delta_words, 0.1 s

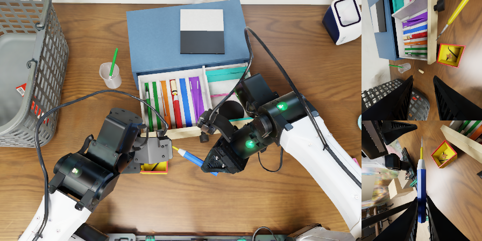R 61 699 142, -67 68 -30, 38 66 65, 15. L -104 702 208, 15 83 54, 8 53 -84, 38. Camera 898, 0 94 33, 100 0 0

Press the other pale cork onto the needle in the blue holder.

R right 62 down 9 away 24 tipaway 17 tipright 9 close 15 L left 31 down 18 away 39 tipnear 10 ccw 25 tipright 12 open 1
